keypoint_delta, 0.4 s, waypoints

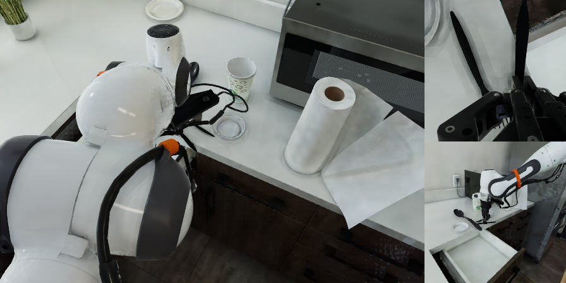R -104 781 593, 1 100 -1, -80 0 -60, 10. Camera 794, 0 82 58, 100 0 0

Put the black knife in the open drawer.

R447457479490500491506499503
